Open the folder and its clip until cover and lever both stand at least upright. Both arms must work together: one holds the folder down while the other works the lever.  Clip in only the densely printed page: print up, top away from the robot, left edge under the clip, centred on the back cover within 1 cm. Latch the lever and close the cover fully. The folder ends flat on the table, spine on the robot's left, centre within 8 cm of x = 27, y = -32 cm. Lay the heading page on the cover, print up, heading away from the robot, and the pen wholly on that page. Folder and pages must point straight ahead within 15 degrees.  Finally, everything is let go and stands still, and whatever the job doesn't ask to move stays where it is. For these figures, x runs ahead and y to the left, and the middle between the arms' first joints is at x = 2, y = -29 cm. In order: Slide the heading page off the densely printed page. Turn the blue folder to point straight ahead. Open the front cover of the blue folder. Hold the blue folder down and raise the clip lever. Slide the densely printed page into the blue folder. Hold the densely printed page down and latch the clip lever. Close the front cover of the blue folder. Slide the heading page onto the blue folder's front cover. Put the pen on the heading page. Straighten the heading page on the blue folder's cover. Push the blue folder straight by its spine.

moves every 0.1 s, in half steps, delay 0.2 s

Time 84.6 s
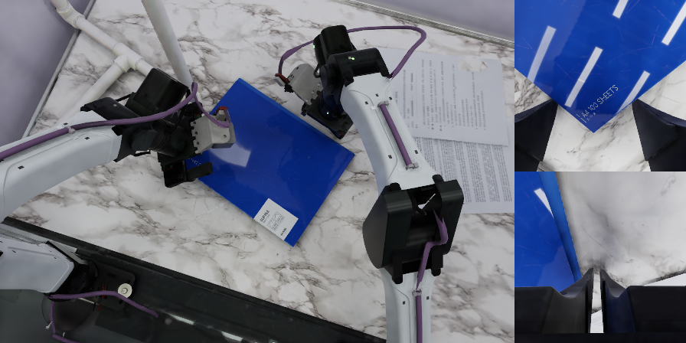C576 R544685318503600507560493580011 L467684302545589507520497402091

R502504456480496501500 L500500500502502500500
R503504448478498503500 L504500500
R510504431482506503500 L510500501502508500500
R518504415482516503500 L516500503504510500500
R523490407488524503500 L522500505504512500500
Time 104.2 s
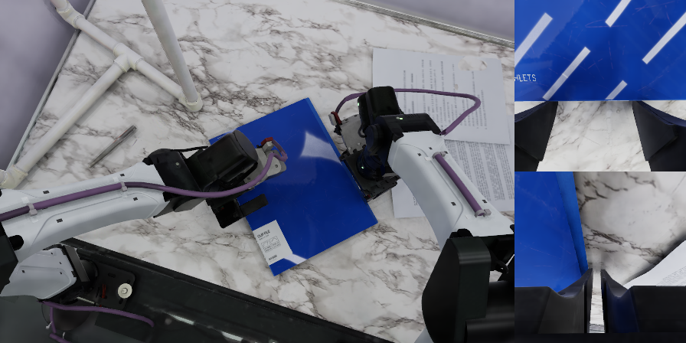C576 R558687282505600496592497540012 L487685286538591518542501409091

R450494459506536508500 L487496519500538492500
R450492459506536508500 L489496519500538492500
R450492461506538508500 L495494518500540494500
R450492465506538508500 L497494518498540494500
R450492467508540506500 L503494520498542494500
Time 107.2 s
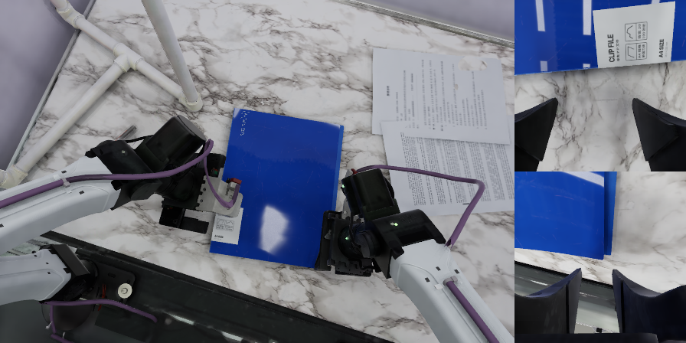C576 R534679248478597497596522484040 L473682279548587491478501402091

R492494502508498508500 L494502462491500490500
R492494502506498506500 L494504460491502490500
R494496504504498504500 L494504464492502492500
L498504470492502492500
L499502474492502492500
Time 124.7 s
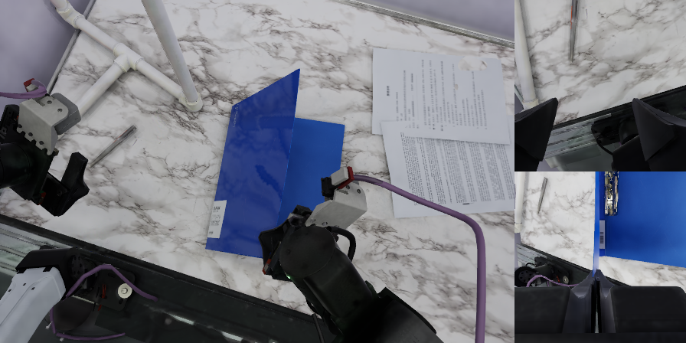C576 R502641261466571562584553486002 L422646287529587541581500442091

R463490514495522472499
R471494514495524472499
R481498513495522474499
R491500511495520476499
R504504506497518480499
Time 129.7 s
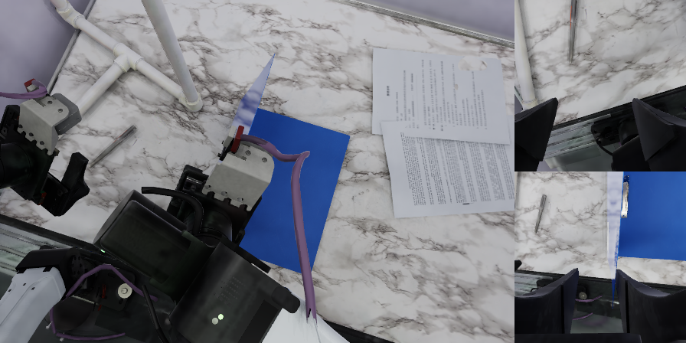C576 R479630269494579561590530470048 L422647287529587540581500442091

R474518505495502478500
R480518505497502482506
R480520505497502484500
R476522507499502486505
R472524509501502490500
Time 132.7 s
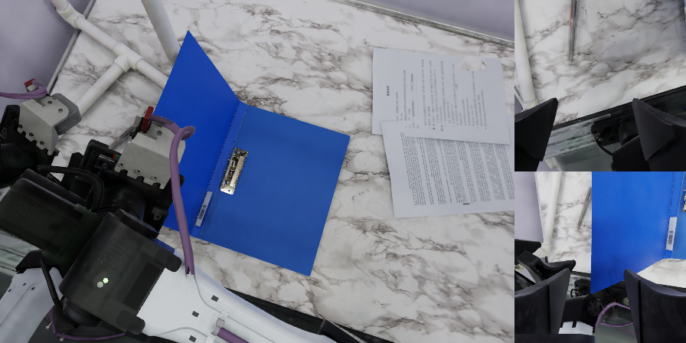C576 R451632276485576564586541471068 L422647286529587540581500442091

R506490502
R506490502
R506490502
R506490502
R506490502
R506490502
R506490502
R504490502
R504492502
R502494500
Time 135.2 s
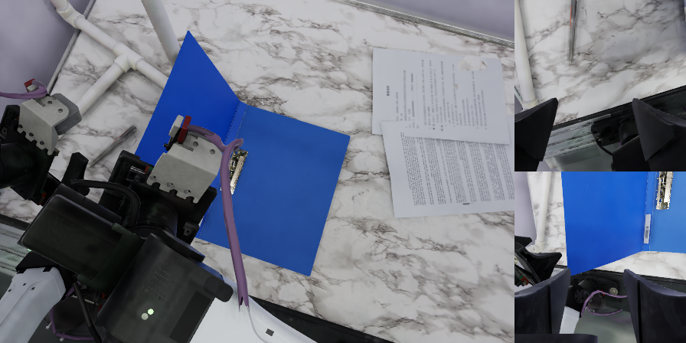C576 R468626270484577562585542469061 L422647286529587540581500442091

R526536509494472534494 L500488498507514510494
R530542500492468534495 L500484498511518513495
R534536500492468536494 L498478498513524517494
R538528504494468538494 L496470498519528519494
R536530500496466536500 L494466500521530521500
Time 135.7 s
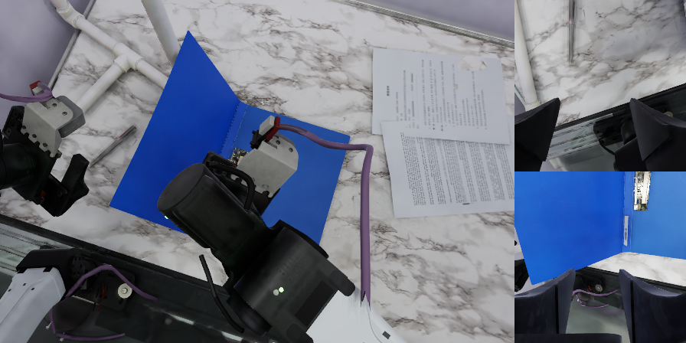C576 R485635272470578555580552469054 L423646286529587540577503437084

R534536500496464538494 L494460502523532523494
R532542502496462538495 L496456504523534525494
R524540503496462536500 L494456504523532525500
R507548512498462536494 L494456504523532525494
R489556521498460538494 L492456502525532525494
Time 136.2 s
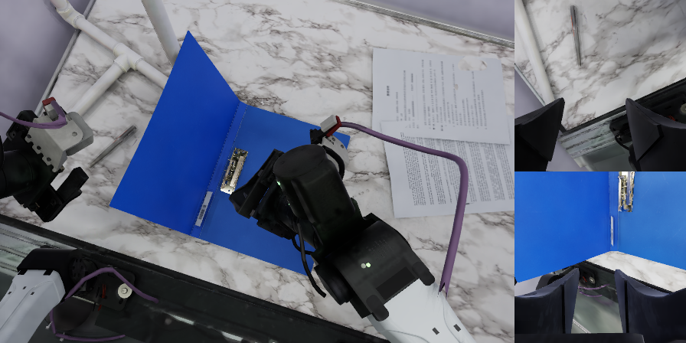C576 R500643274454575547572563469046 L423643285528585544563518425074

R479560521500460536495 L492458504523530523500
R473576529496462534494 L494456504523530523494
R471582530496464534494 L494454504523530523494
R470576532498466536500 L496454504525530523500
R473572529500468534500 L494450502527534527494
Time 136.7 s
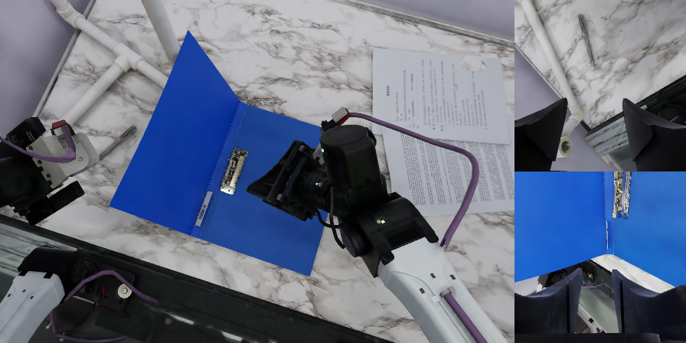C576 R501654281437568537563573473036 L424638285527583548546533417064

R475564523500470532500 L494448502530540529494
R479540511503474526500 L494444502532544530490
R480518503505478522500 L494442502534544532494
R482498499509482518500 L496442500534546532491
R482494497509484516500 L498442500534546532494
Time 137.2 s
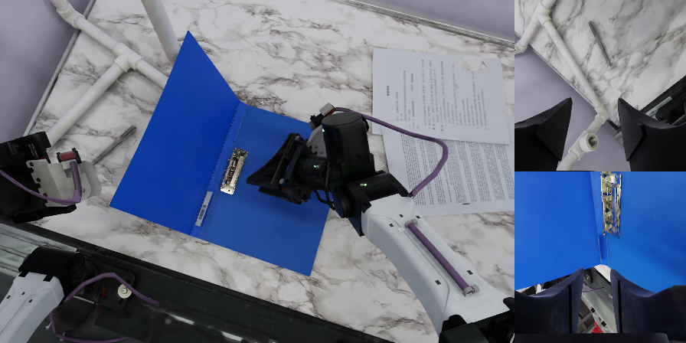C576 R500666286428563528557578473035 L424633284528580553524547415054

R486498495507484512500 L496442500534544532490
R488502495505486512500 L498446500532542530494
R490504493503488510500 L498452500527536525500
R494504494502492506500 L498454502523530523495
R496502494500494504500 L500458502523528519495
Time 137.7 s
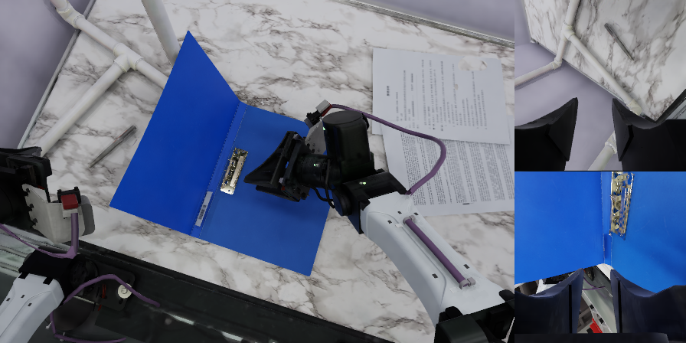C576 R499666287423558527554582479035 L424626284530576558491563423042

R498500496 L500456500523528517500
R500502496 L500460500521524513500
R502504498 L502460498519522513500
R502504500 L506462498517522511500
L506466498514518507500
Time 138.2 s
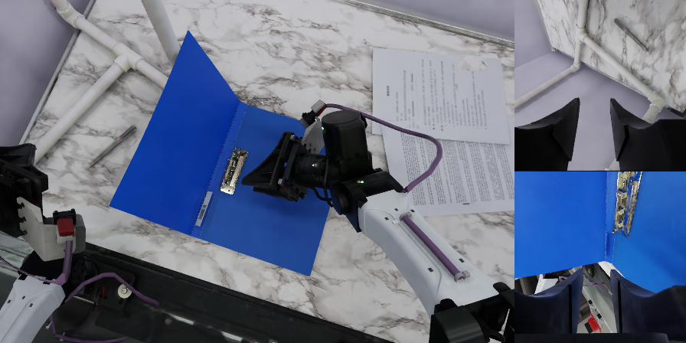C576 R498665286421556525552583482035 L423623284531574560475567431037

L506470498512512505500
L504474498510508501500
L504476498508506502500
L502476498508504502500
L502476498508502500500
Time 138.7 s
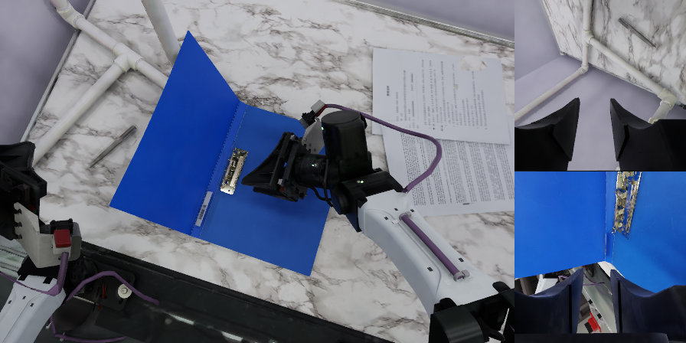C576 R498666286421556525553583481035 L424622284532573560468568434037

L502480498508502500500
L500490498
L500496500
hold
hold
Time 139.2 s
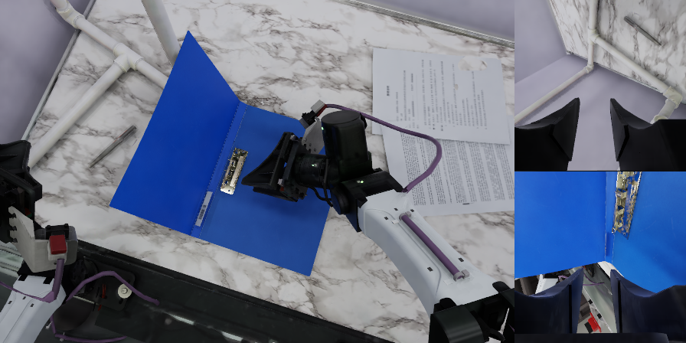C576 R498666286421556524553583481035 L424619283533571562467571437037

hold
hold
hold
hold
hold
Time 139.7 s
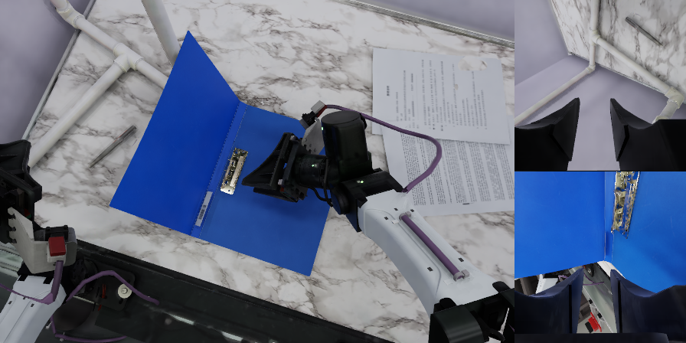C576 R498666286421556524553583481035 L424619283534570563467571438037

hold
L512500499500504502500
L522500497500510502500
L548498492502522506504
L562492491506526508500
L572488492511530509506
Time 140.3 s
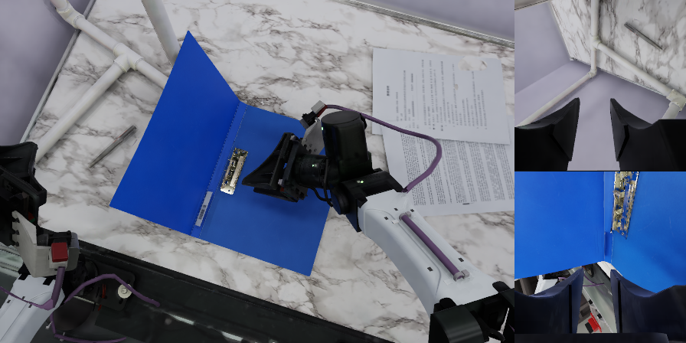C576 R498666286421556524553583481035 L428619282538572558461570440038

L568484498513522509500
L539484514512502505500
L545482518512502503500
L557480513514512503500
L551478509514512499500
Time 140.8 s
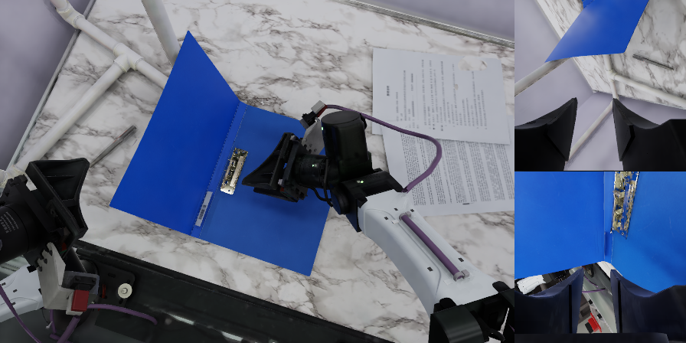C576 R498666286421556524553583481035 L443620277548575546440566456043

L566478503514522499507
L572478500514526501507
L562478501514522499505
L576478498514530501500
L580478498514532501500
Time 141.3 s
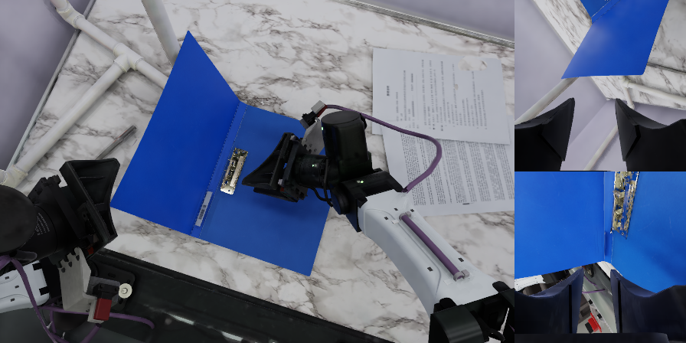C576 R498666286421556524553583481035 L455619275552575540430565469050

L568476496514528499500
L578488492510532503512
L581500486506536508512
L565498487504530506509
L567514482501528510512
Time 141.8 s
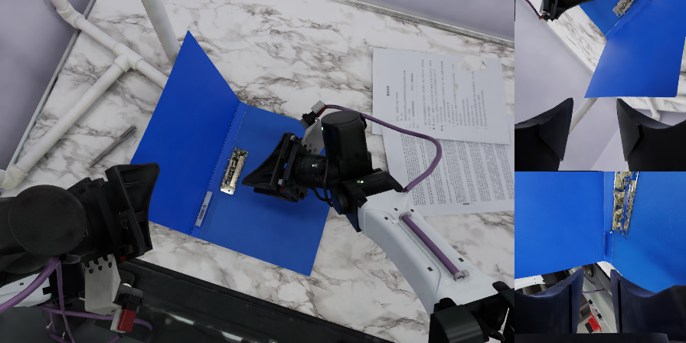C576 R498666286421556524553583481035 L466619275553578534422561484061

L565528479499526514512
L557528479497524512508
L561536479495524516512
L561542477493522518511
L557536477495522516508
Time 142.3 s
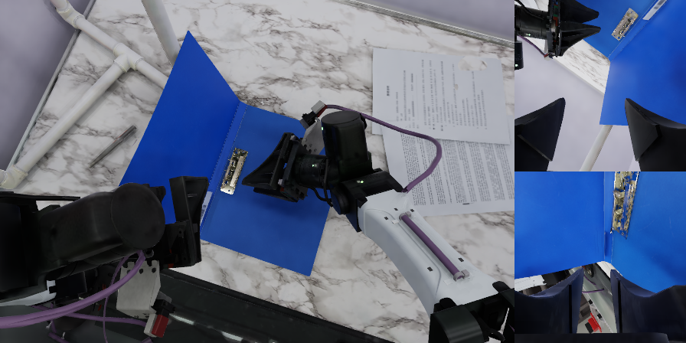C576 R498666286421556524553583481035 L477627272545586522412548493076

L557546473495524520507
L555552473495524524507
L547542478495522520505
L537554476497524524500
L525564475497526528500
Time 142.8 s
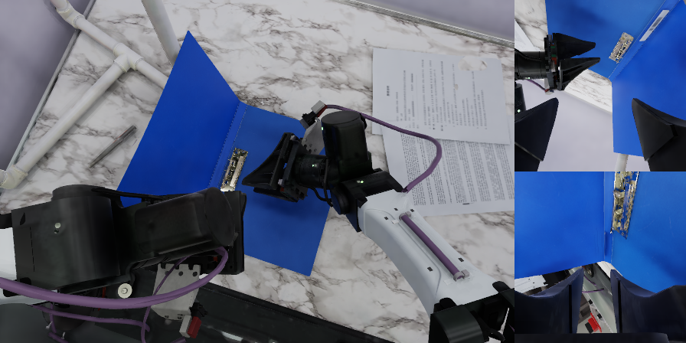C576 R498666286421556524553583481035 L488638268532594512405532502090

L515550477501524522500
L513562475501526528500
L509566476502528530500
L505558478501524526500
L501570480503524528500
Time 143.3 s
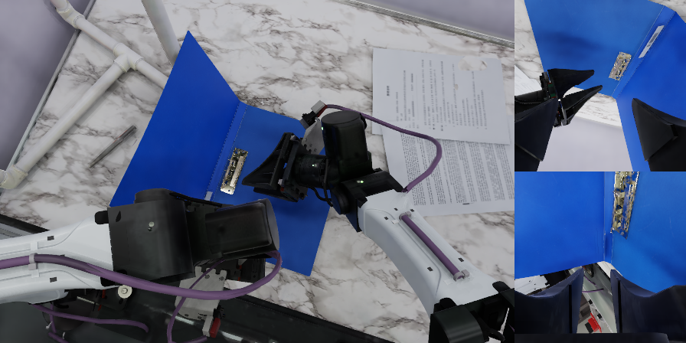C576 R498666286421556524553583481035 L492649265518598506402517514090

L499574482503522526500
L495562484503518520500
L489578489505514518500
L484588491505512514500
L484574493505510512500
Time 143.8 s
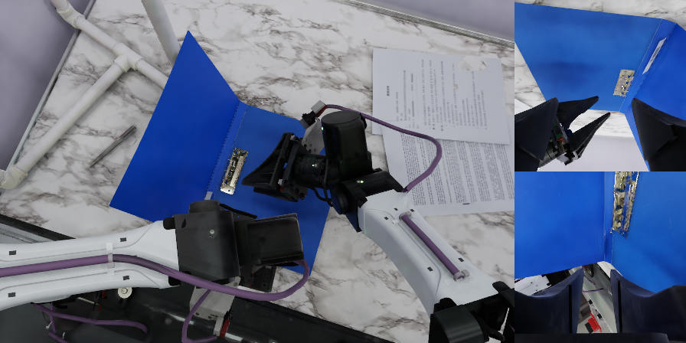C576 R498666286421556524553583481035 L495660263507600504403506523090

L486580495505508510500
L490582497506506506500
L488580495506506506500
L486576495506504506500
R488504505 L490558497506504504500
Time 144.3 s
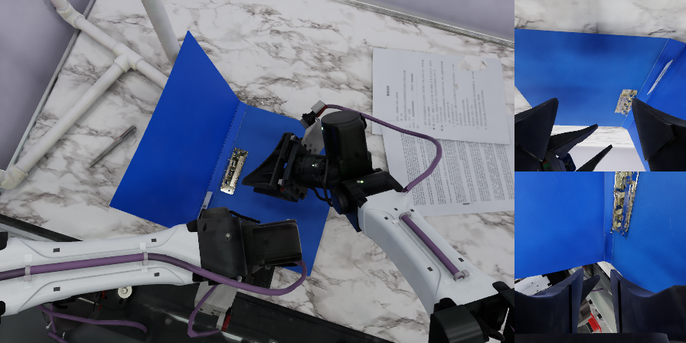C576 R498666286421556524553583481035 L494673263504600504403503525090

R478508509 L488546497506504504500
R459518518502502502500 L484538497506504506500
R439524523 L482534495506504508500
R423528526504502504500 L478534495504504508500
R420524532506502506500 L476534495505504510500
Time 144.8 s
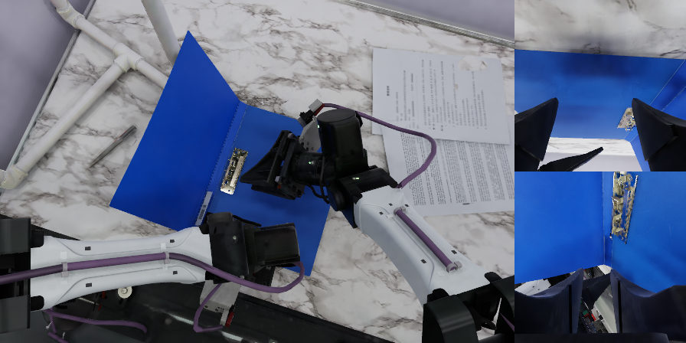C576 R495669288421557524553582479035 L496682263506600504403505526090

R432518534508504506500 L474534493505504510500
R444512533508504506500 L472536493505504510500
R459508526508504506500 L470542494505504510500
R469506520508504504500 L472544493505504510500
R479510511506502504500 L474550493505504510500
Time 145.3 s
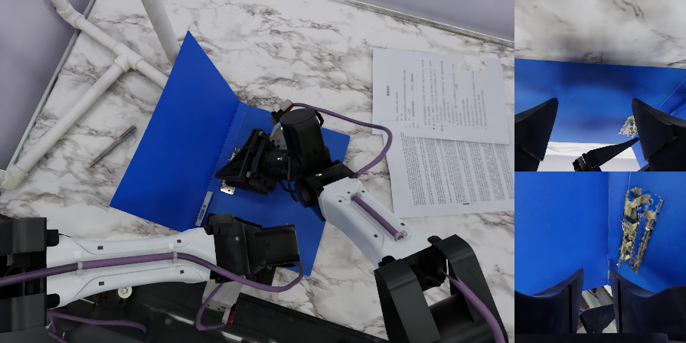C576 R484675291421556524552583479035 L496685263506600504404505526090

R482516507506502504500 L472556491505504510500
R486520505506500504500 L472558491505502510500
R490524501506500504500 L472560491503502510500
R492518498506500504500 L473560489499502510500
R494518494504500504500 L473560489497502510500
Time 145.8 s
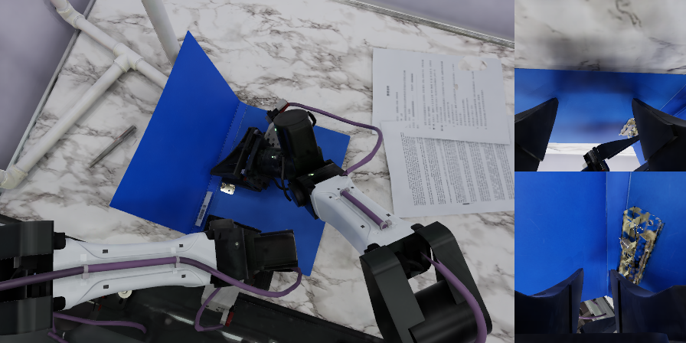C576 R481679294420554526550584480035 L495686262506600508404503528090

R497522488 L473560489497502510500
R501528484 L473558489497502510500
R501526482 L473558489497502510500
R503532480 L473560489497502510500
R505536478 L473560489497502510500
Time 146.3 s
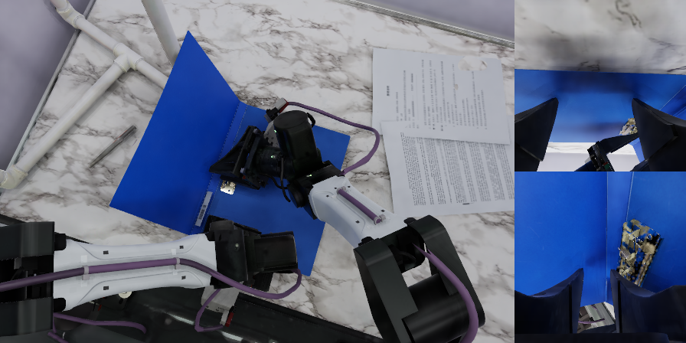C576 R481679295419551528548586482035 L495686262506599508404503528090

R507538478 L473558489497502510500
R509540476494498496500 L473558489497502510500
R509542476494498494500 L473560489495502510500
R511542473492500494500 L473558489497502510500
R511540473492500494500 L473558489497502510500
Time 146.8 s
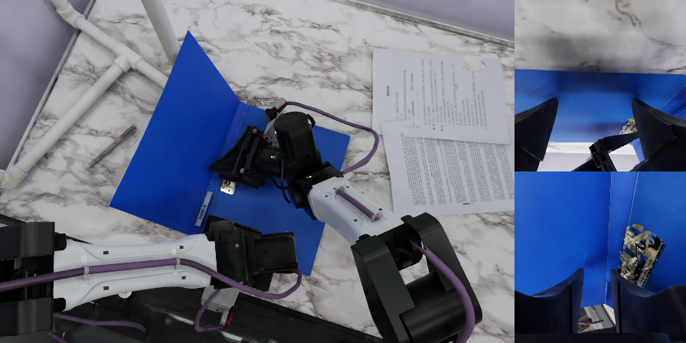C576 R480680296418549529547587484035 L495686262506599508404503528090

R511540473492500494500 L473560489495502510500
R511540473492500492500 L473558489497502510500
R511540473490500493500 L473558489497502510500
R511538475490500493500 L473560489497502510500
R511538475488500493500 L473560489495502510500
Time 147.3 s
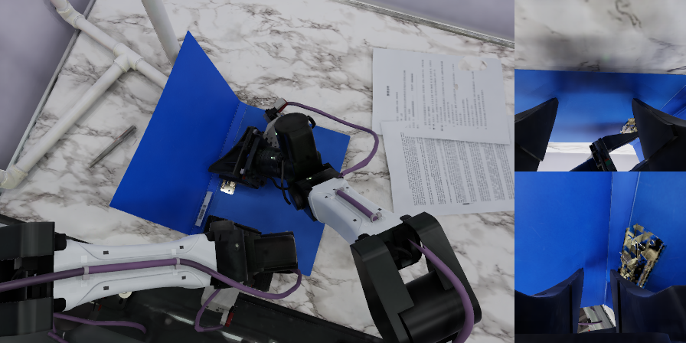C576 R480680296417548530546588486034 L495686262506599508404503528090

R511538475487500491500 L473560489495502510500
R511536477486500491500 L473558489495502510500
R511536477486500491500 L473558489497502510500
R511536475486500491500 L473558489495502510500
R509530478486500491500 L473558489495502510500
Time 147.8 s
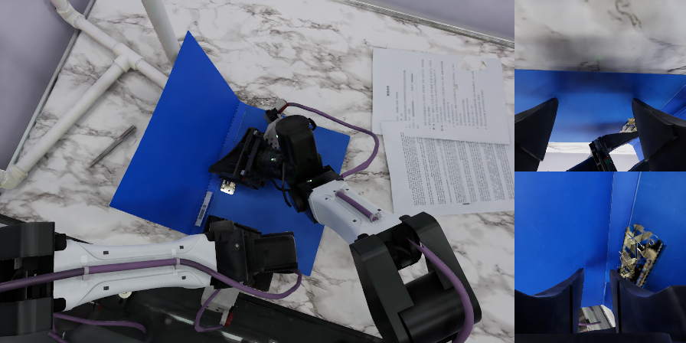C576 R480680295417547530545588487034 L495686262506599508404503528090

R509522478486500491500 L473560489495502510500
R509506478483500489500 L473558489495502510500
R507492478483500487500 L473558489495502510500
R515476475483498487500 L473558489497502510500
R523464471485498487500 L473558489495502510500
R540458468491498484500 L473560489495502510500
R554452467495498486500 L473558489495502510500
R572456460497492482500 L473554489495502510500
R582454460501488478500 L473552489495502510500
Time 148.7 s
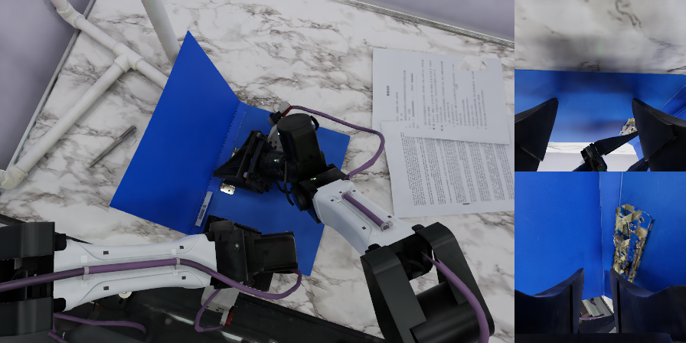C576 R484679292421555527551583479034 L495686262506599508404503528090

R571450472507486482500 L473550489495502510500
R577450480509484480500 L473536489495502510500
R581456482509482476500 L473524489495502510500
R585458488509482474500 L473512489495502510500
R588452501513480471500 L474496491495502510500
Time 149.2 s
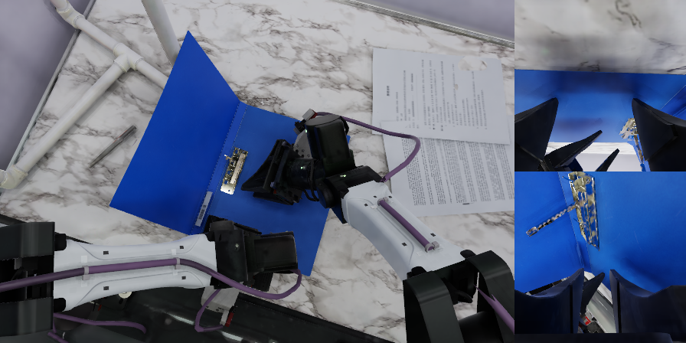C576 R501679284430569518565572475034 L495686262506599508404503528090

R591446511515480471500 L474482491495502510500
R593446515515480471500 L476466493496500508500
R595450513512480469500 L478446495498500508500
R597456509508480470500 L482428499
R597462509506480468500 L482418499
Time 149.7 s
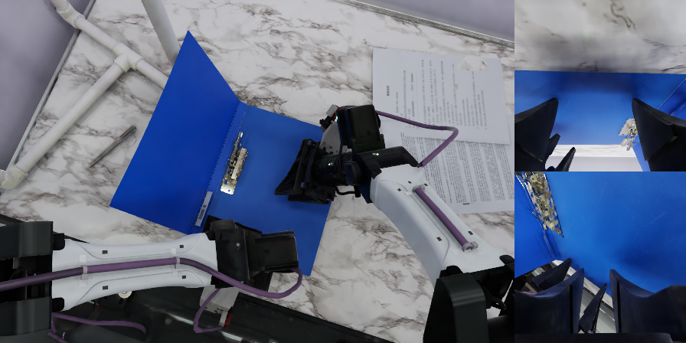C576 R518678284442581511578559480034 L495685262503600506404502528090

R599468509504480468500 L476410499
R600478507502480466500 L470408500500500506500
R600482505498480466500 L466406500500500506500
R600482505498480466500 L464406502500496502500
R602478507500480466500 L462408504500492498500
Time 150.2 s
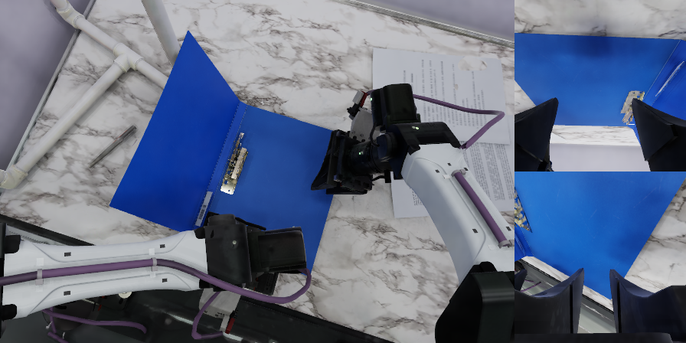C576 R536676286458591507590543487034 L497669262507600506404505528090

R602478507500480466500 L460414506500488494500
R602478507500480466500 L460418508501484488500
R605480509498482464500 L461420512501480482500
R601480509498482466500 L465424512499478480500
R598494507498482462496 L465416516501474474500
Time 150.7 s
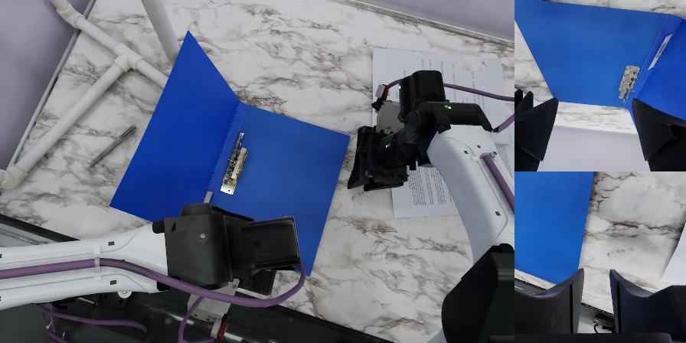C576 R554676287476597501597524494034 L495654263515599506404513523090

R594506505498480460500 L465410516500472468500
R572504504500484468500 L469430512501476476500
R552506507503486474500 L459430514503476474487
R537506510505488480500 L451432517505474474487
R527504511505492484500 L451444517505476478490
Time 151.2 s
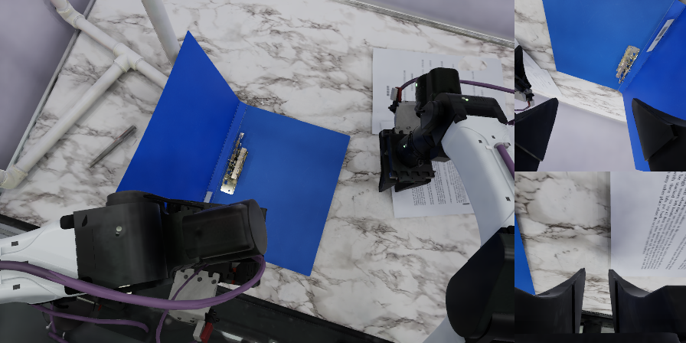C576 R568680286494600495600506501031 L491639266532594509406531511087

R518502509503494490500 L439442519509474474487
R511496509506496494500 L433450523511474475488
R507492510506496496500 L435464523511474481492
R507488510506496496500 L439468525511476483488
R505486510506498496500 L447476523509478486489
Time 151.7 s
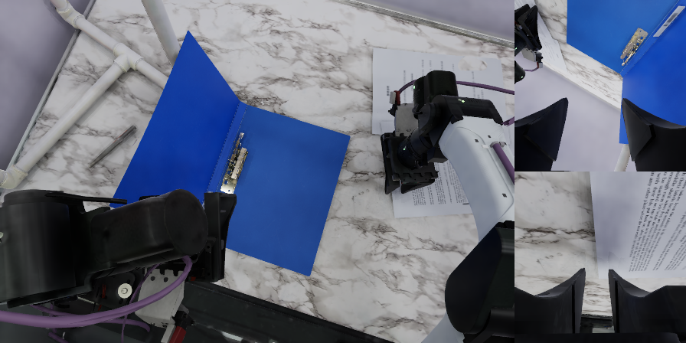C576 R571682286499600495600501504031 L483625269550585517413550502066

R505486510506498498500 L453486522507480490492
R503486510506498498500 L457492520508480492500
R501488510506498500500 L465494518506482494500
R500488508 L473506515504486498500
R498488508 L477508513504488498500
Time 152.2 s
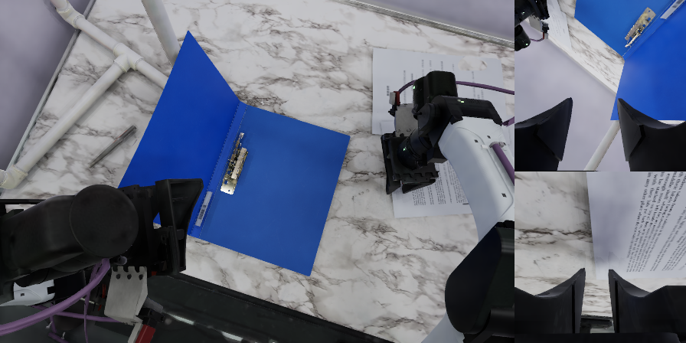C576 R572682286501600495600500505031 L476618271557578524420560497055

R498488508 L479508513504488500500
R498488506 L479504511504488498500
R498488506 L477502513504488496500
R498488506 L477500513504486496500
R498490506 L479502513504488498500
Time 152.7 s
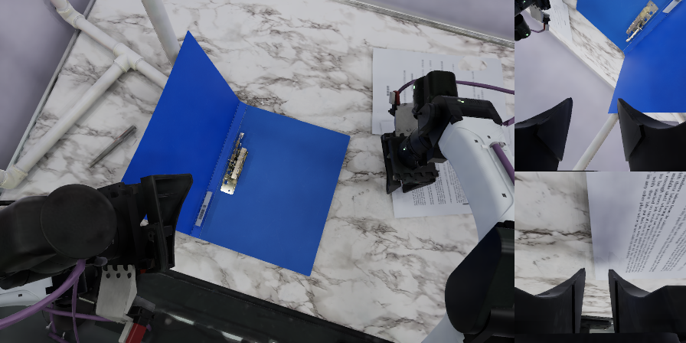C576 R572682286501600495600499506031 L474616272559576527422562496055

R498494504 L485508511502490500500
L489512511502490502500
L490514509502492502500
L490514509502492502500
L490514509502492502500
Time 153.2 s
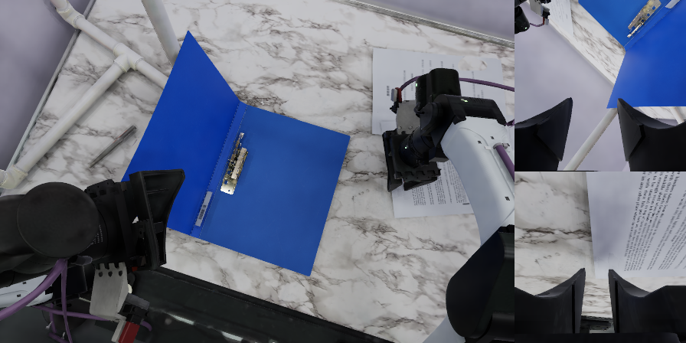C576 R572680287501600497600499506031 L472614273560575529423564494055

L490514509502492502500
L492510506502494502500
L498506504
L500500504
L502500502
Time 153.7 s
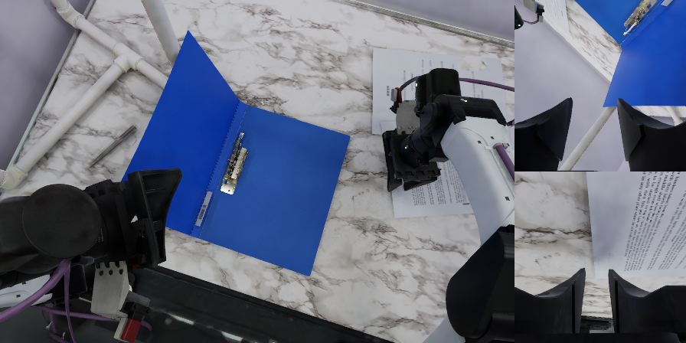C576 R572680287501600497600499506031 L471616273558575531423563493055

L504498500
L504498500
hold
hold
hold
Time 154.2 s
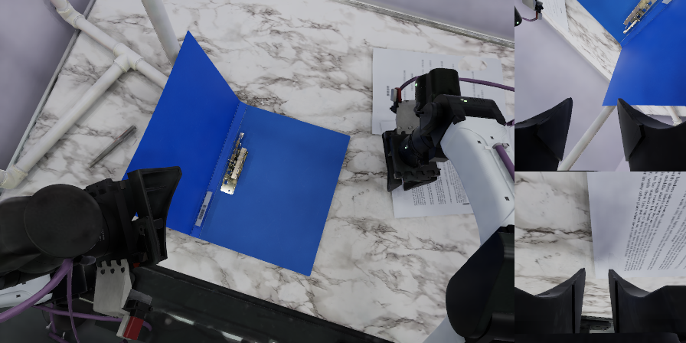C576 R572680287501600497600499506031 L471616274558575532423563492055

R500506500500500500495
R500512500498500500495
R500518500
R500524500
R500526502
R500530500
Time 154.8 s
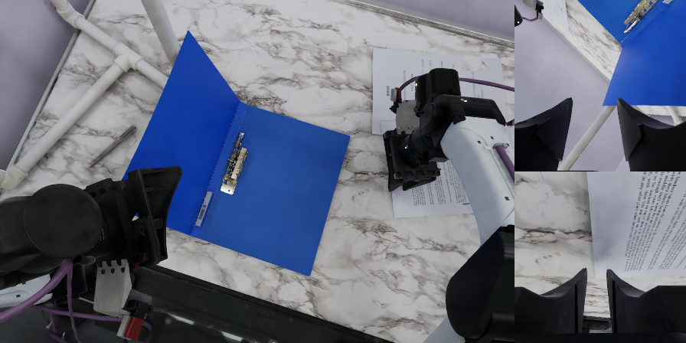C576 R572680287501600497600499506026 L471616274558575532423563492055

R500532496
R500534494
R499536490
R497540488494500500500
R499542486492500500500
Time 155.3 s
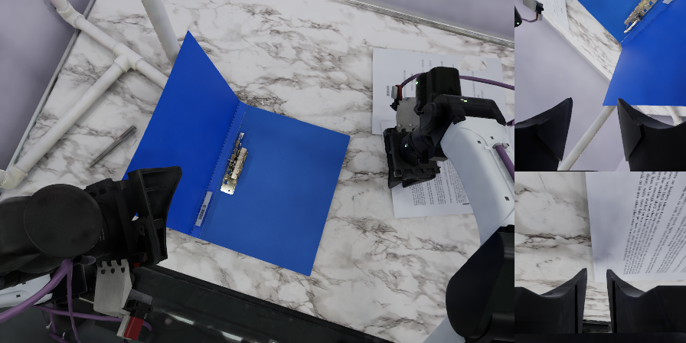C576 R572681289501600500600499506026 L471616274558575532423563492055

R497544484492500500500
R499542484490502501500
R497544482490502503500
R497546482490502503500
R499548480490500503500
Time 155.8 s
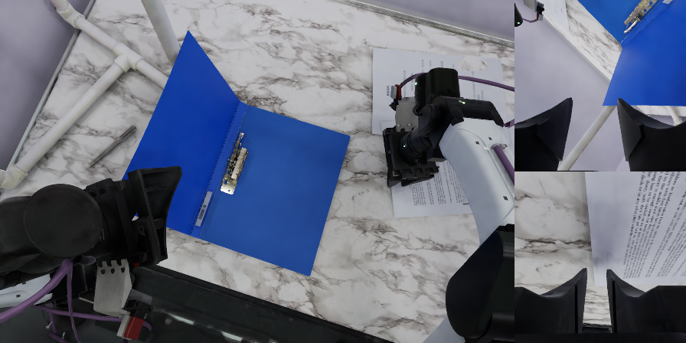C576 R572682290501600502600498506026 L471616274558575532423563492055

R499550480488500501500
R499550480488502501500
R499550482488502501500
R499552480488502501500
R499554478488500501500
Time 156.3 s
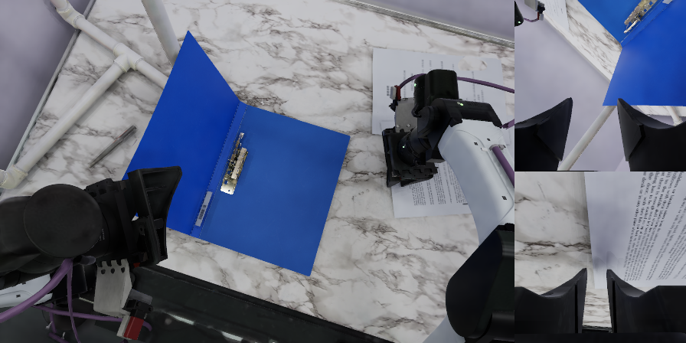C576 R572683290502600503600498506026 L471616274558575532423563492055

R499554476488500501500
R499554478488500503500
R499554480488502503500
R499550480488502503500
R499548478486502501500
